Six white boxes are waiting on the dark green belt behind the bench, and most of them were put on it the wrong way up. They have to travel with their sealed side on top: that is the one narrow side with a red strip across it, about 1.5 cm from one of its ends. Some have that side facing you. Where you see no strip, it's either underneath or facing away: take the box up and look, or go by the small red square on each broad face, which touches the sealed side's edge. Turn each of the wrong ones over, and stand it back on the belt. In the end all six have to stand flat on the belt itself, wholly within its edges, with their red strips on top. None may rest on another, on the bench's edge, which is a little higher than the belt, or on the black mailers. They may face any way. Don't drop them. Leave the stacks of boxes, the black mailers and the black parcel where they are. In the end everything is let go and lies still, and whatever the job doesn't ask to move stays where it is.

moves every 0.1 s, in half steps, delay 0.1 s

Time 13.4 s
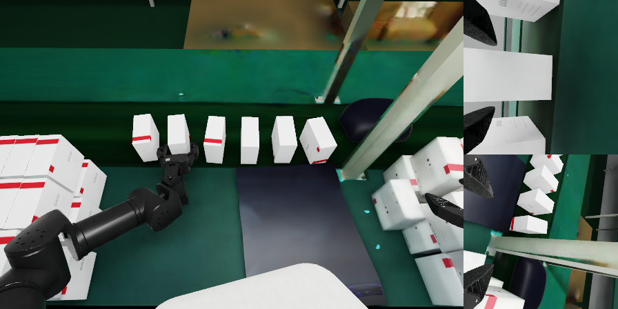C559 R617630305473559576594499534093e608641207 L450696380490542590401500489087e408628263

hold
L500498500500500500462
L500498500500500500462
L500498500500500500468
L500498500500500500485
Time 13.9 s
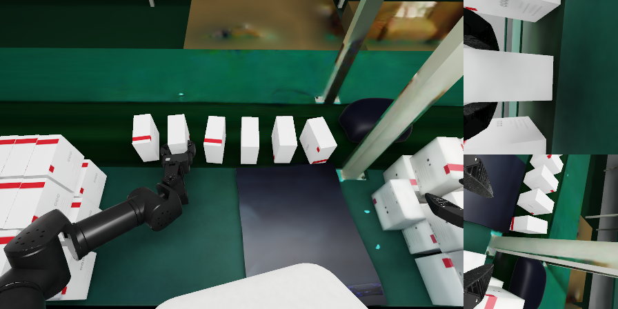C559 R617630305473559576594499534093e608641207 L450696381490542590401501489062e408628263

L500486500500498500491
L500474500500498500491
L501440491493506498491
L502412482485512494490
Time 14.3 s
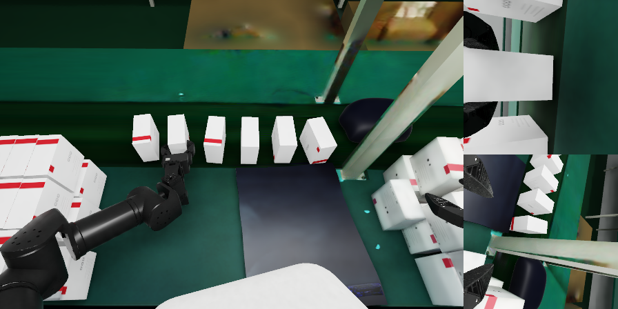C559 R617630305473559576594499534093e608641207 L450694379490544589401500489059e405625263

L497402459465516482490
L497414434444520472490
L490424427441510463490
L488434434442496460490
